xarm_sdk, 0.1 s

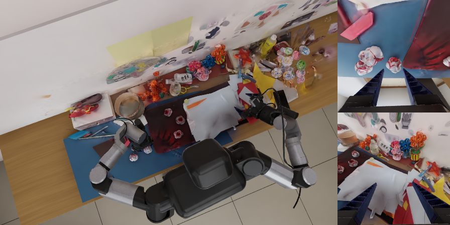R 246 -426 170, 76 29 -59, 38 -93 3, 103. L 249 193 52, -26 -3 -96, 1 -100 3, 57. Camera 165 83 1488, 15 -8 -99, -44 -90 0
right.set_servo_cartesian([246.3, -425.7, 169.8, 176.8, -54.1, 24.8])
right.set_gripper_position(850)
left.set_servo_cartesian([249.0, 193.5, 52.4, 178.5, 15.2, 0.3])
left.set_gripper_position(469)

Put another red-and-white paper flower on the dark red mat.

left.set_servo_cartesian([241.7, 192.6, 30.1, 178.6, 15.4, 0.5])
left.set_gripper_position(463)
